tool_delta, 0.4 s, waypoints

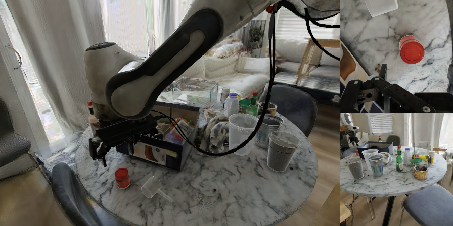R -171 402 472, -4 100 5, -80 0 -60, 88. Camera 507, -1 46 89, 100 3 0

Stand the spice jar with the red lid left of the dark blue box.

done
